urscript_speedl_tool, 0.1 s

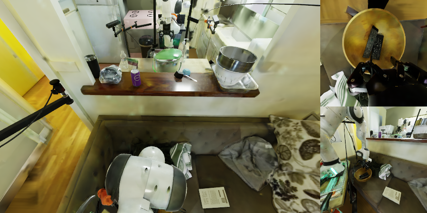R -48 1065 120, -14 99 -10, -99 -13 10, 65. Camera 967, 0 75 66, 100 0 0

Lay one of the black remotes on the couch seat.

speedl(in_tool([0.004, 0.041, 0.009, 0.10, -0.03, 0.15]), a=5)
rq_move(58)
